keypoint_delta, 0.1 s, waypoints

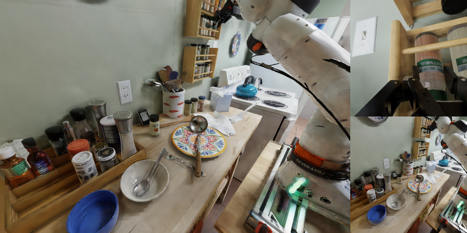R 286 -161 1152, -38 67 64, -87 -3 -49, 40. Camera 407, 2 46 89, 100 -4 0

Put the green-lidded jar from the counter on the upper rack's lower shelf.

R499502502509499507487499492
